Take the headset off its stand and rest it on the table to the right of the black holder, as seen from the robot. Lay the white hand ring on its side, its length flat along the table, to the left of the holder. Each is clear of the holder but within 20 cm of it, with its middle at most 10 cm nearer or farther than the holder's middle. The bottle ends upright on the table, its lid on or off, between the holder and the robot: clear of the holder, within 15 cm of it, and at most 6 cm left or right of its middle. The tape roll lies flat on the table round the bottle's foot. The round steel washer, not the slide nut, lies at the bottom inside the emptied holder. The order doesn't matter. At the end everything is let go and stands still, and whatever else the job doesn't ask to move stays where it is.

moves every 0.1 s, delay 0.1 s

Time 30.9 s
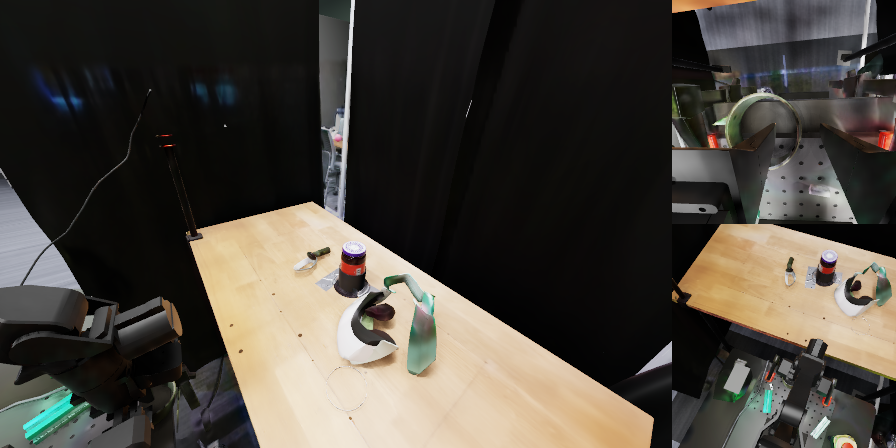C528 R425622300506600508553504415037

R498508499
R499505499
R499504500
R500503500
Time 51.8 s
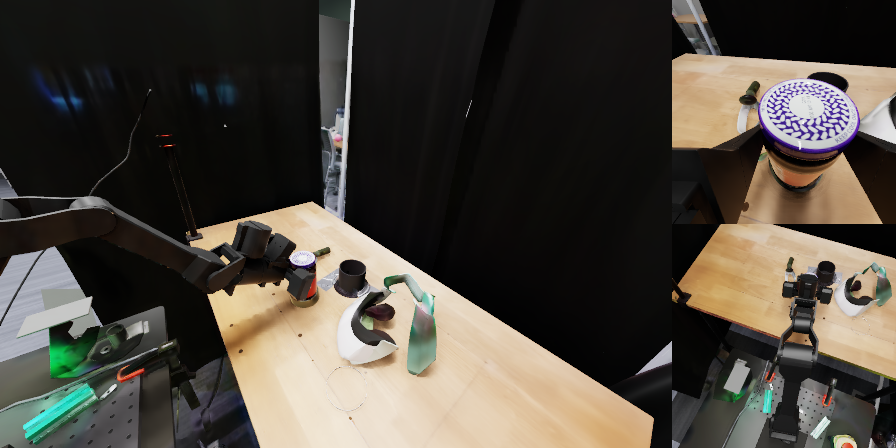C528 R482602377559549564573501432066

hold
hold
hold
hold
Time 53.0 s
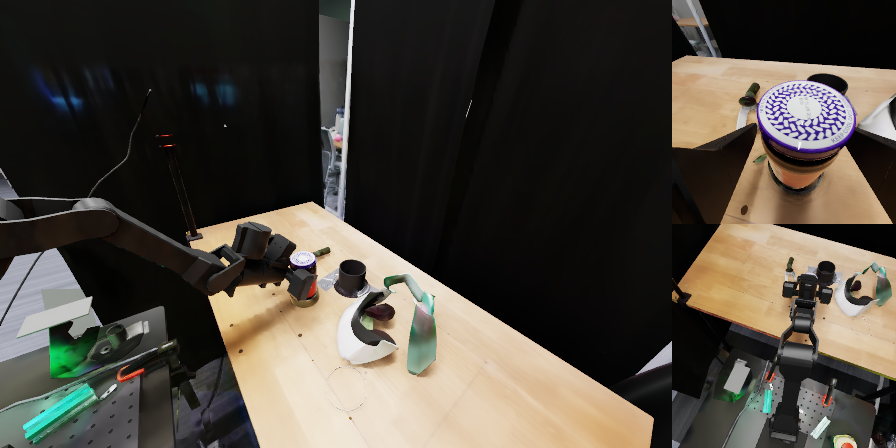C528 R483602377560547565573501432085

R496500495497500503500
R491501492494500506500
R494500493495500505500
R494498494496500504500
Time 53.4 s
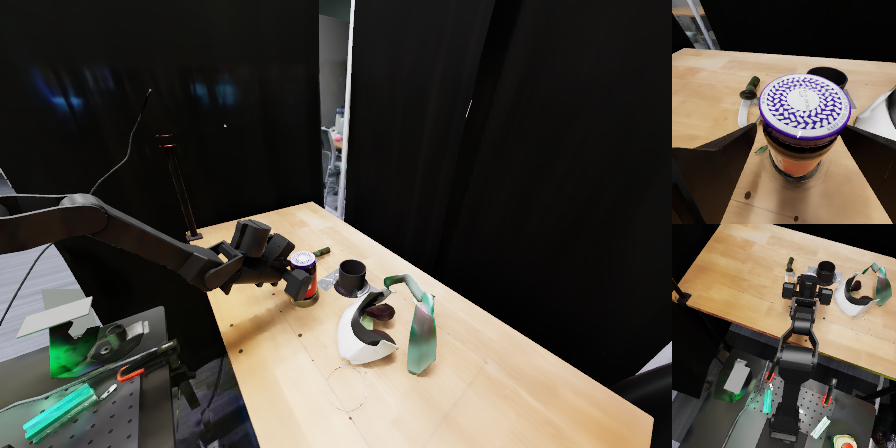C528 R481602375558553562573501432085

R494495493495500504500
R493494492495500504500
R496496495497500503500
R496497496497500503500
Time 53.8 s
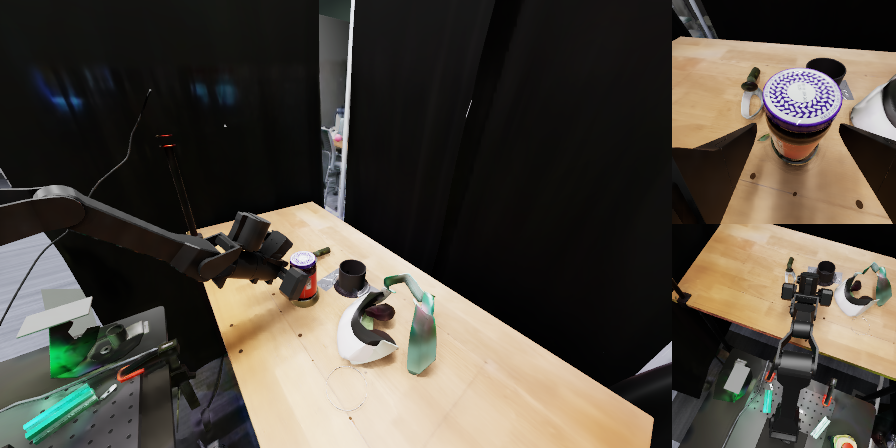C528 R478601372554560559573501432085

R496497495496500503500
R495496495496500503500
R495496496497500503500
R497497496498500503500
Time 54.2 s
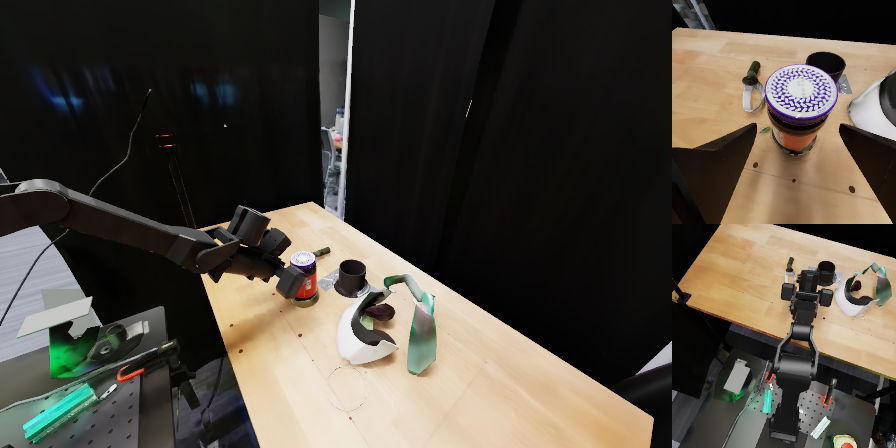C528 R476600370552565556573501432085

R496493494495501505500
R494490494493500507500
R496491494494500505500
R497492496495500505500
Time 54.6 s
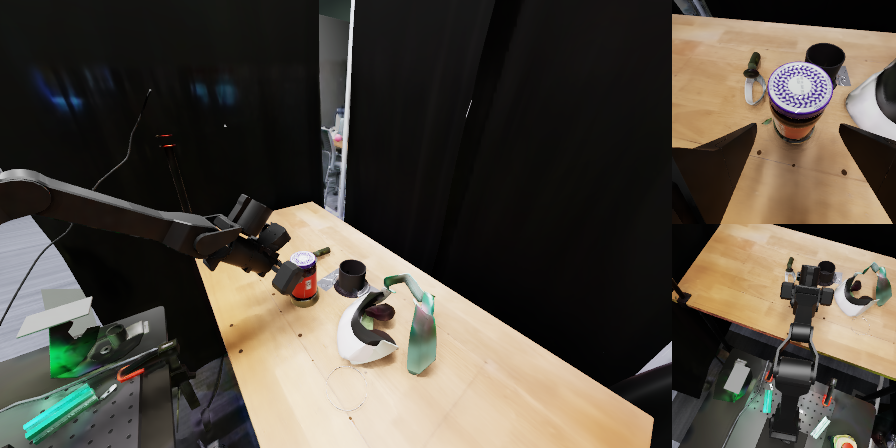C528 R474597368547572551573501432085

R497492496494500505500
R498494497496500503500
R499498499
hold
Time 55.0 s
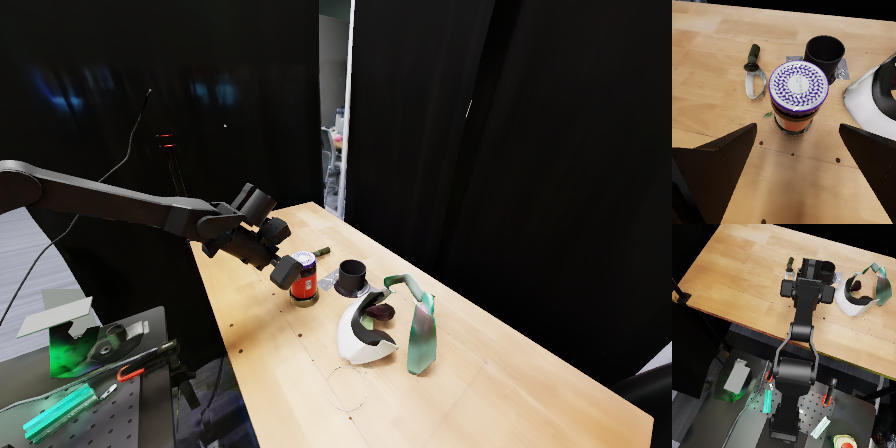C528 R473595367543578546573501432085

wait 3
R496502502499499501500
R484509507496496502500
R467517513490491503500
R449525517484485504500
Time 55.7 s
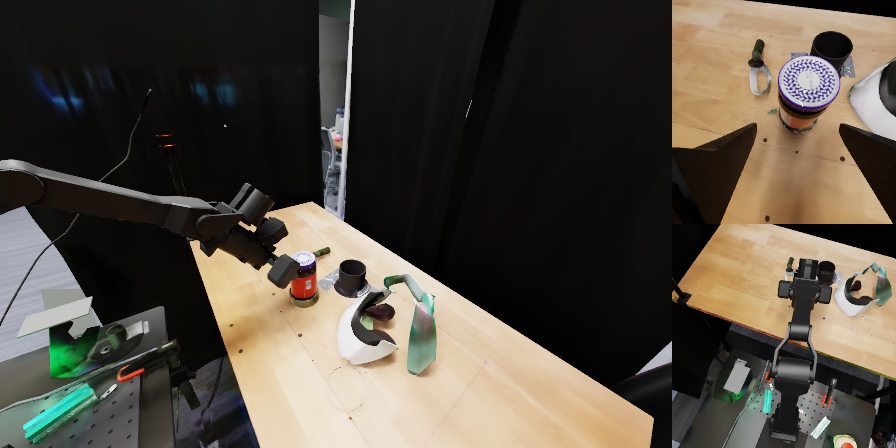C528 R469597368540580545575499434085

R434529516480480505500
R422531512476476505500
R415531505473473504500
R410529495471471502500
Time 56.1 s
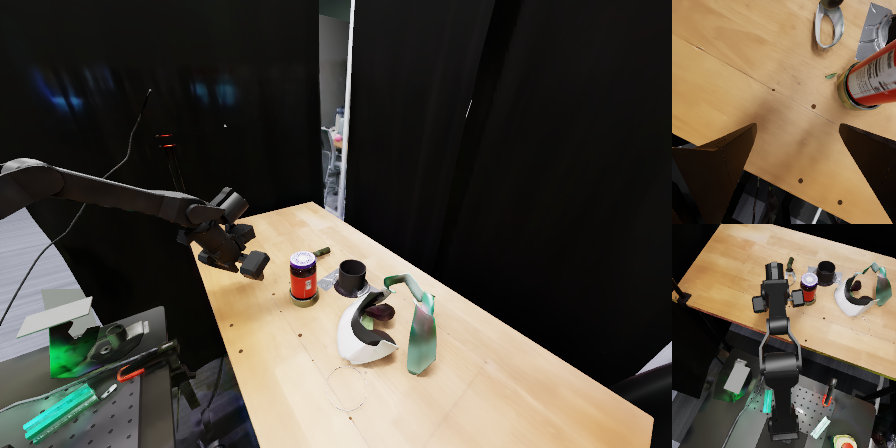C528 R441608373524593529592489461085

R411525485470468500500
R415519476469466498500
R422512469469466496500
R432506465470467494500
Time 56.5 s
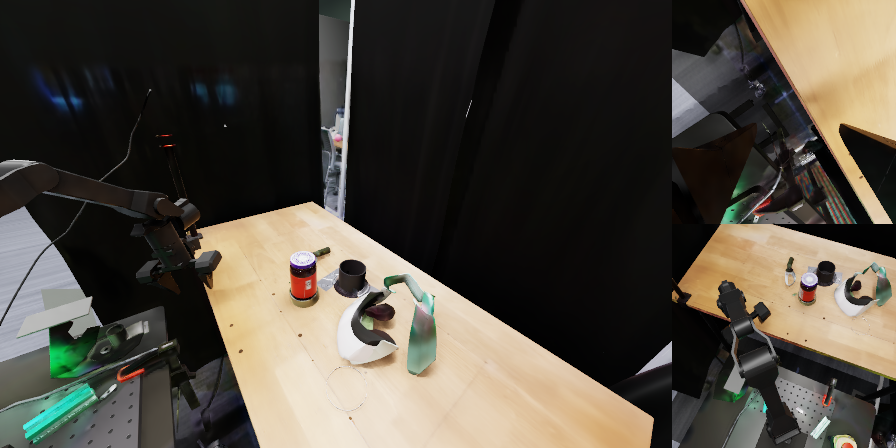C528 R409616366518598501598482506085

R442500463472468493500
R453497463474470493500
R464494468478473493500
R473493474483478493500
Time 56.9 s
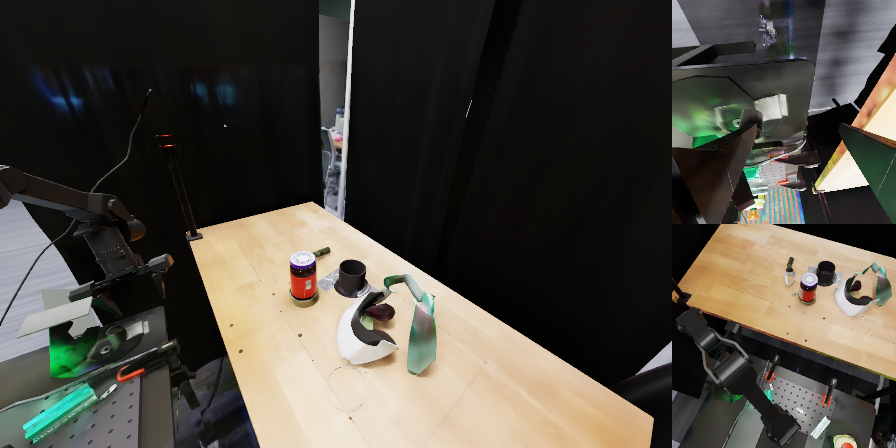C528 R384616349535590473580487559085

R482494481488484495500
R490496489493491497500
R496498496496497499500
hold
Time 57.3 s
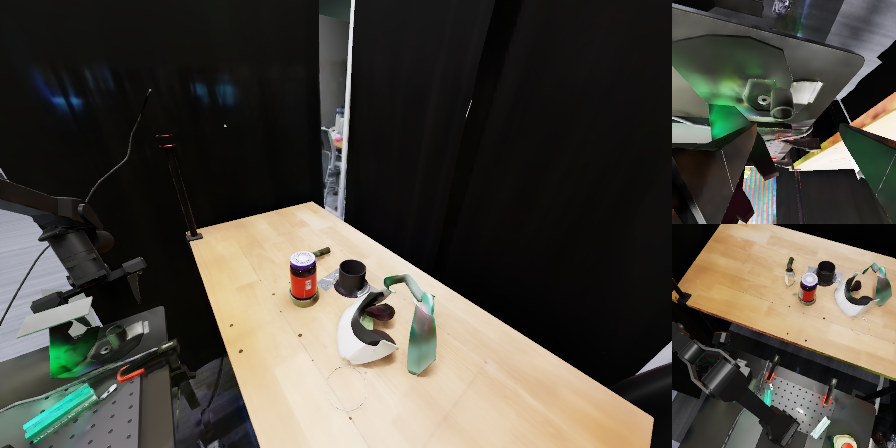C528 R377614342546583468566492575085

hold
hold
hold
R502504498500499500500
R504507497
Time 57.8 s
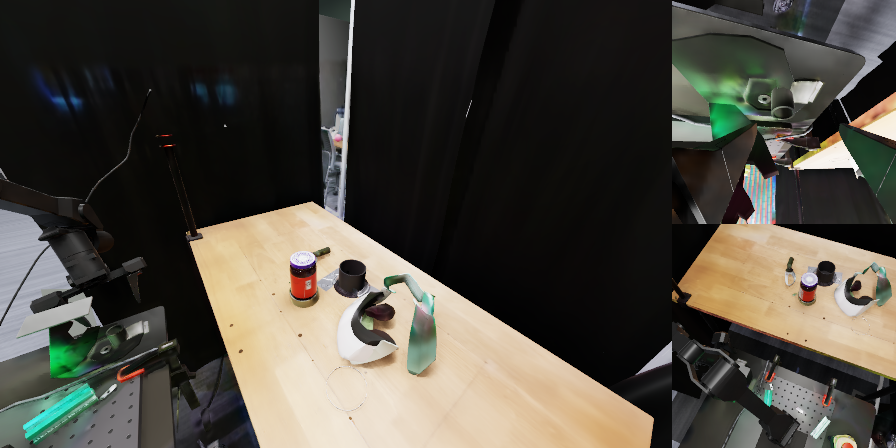C528 R377614342546583468566493575085

R504508497
R504506498
R504506498500499499500
R503506498
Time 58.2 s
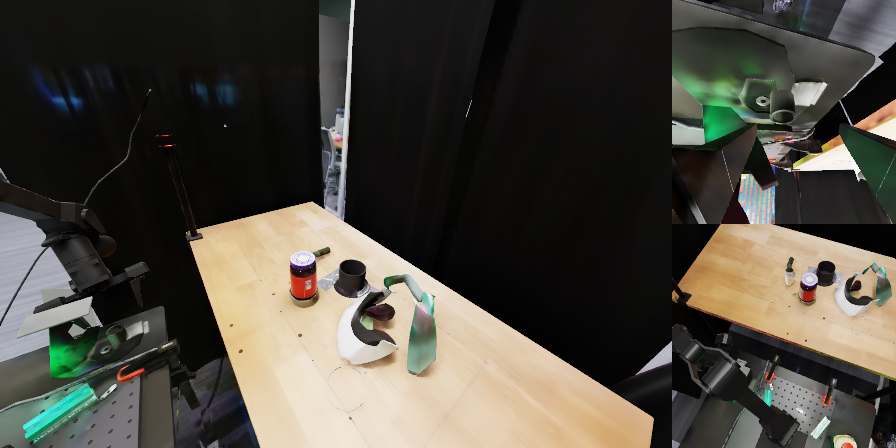C528 R379617341547583468565493576085

R503505498
R503505498
R503504498
R503504499500499500500
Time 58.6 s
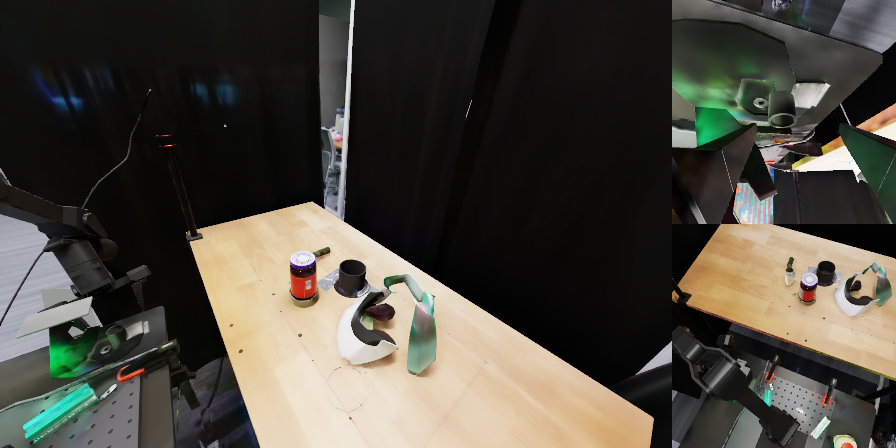C528 R380619340547582468564492576085

R502504499
R502504499
R502503499
R502504498
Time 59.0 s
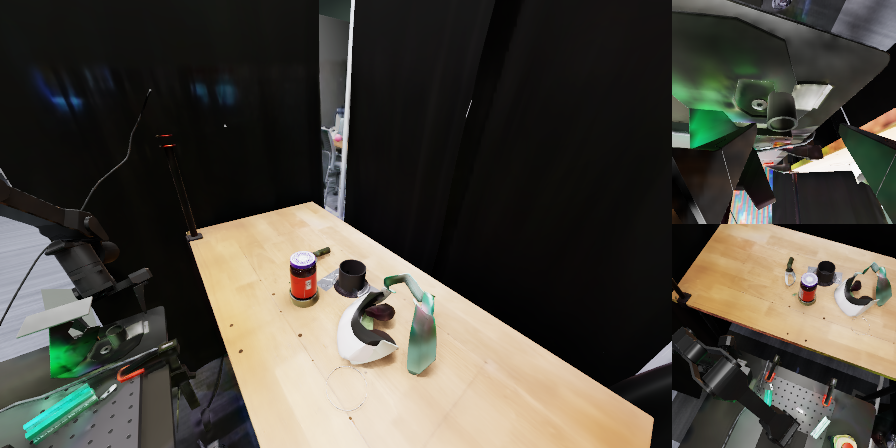C528 R381620340547582469564492577085

R503504498
R502504499500499500500
R502503499
R502504498
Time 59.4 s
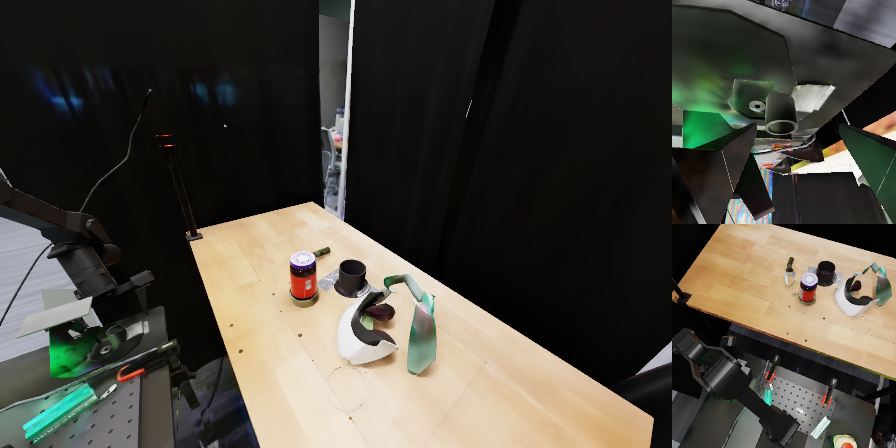C528 R382622340547582469564492577085

R502504499
R502502499
hold
hold
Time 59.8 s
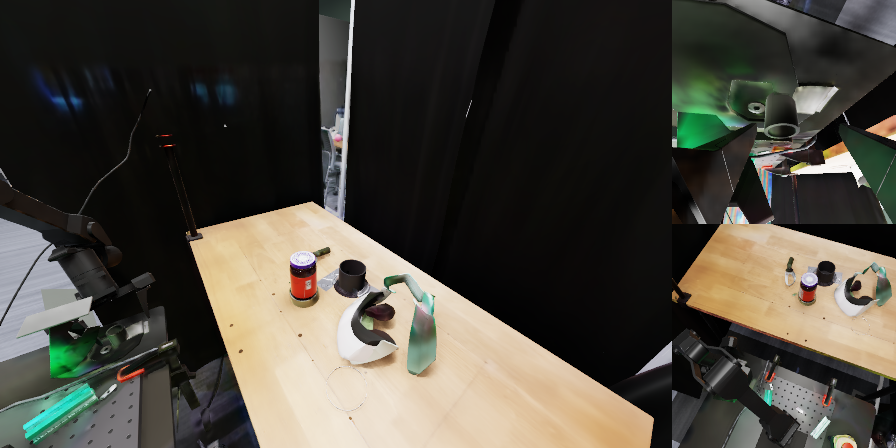C528 R382623339548582469563492577085

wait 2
R502504499
R504508497
R506510496
R505510496
